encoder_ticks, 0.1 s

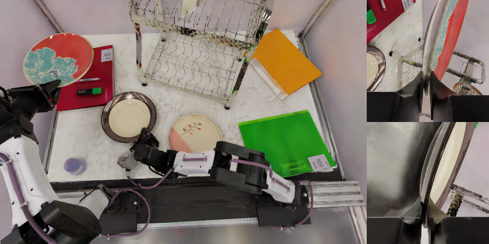R joints 73 134 78 23 29 -75, 264 197 21, 66 57 -49, 37 33 87, 6. L joints 38 70 59 -22 32 -71, 347 422 265, 88 1 -47, 47 2 88, 8. Camera 7 53 815, 35 -2 -94, -4 -100 1
2874,3576,2932,2308,2374,1197,6,2478,2850,2717,1802,2414,1237,8

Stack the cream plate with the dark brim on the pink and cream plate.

2875,3549,2931,2273,2377,1205,0,2478,2850,2717,1802,2414,1237,0
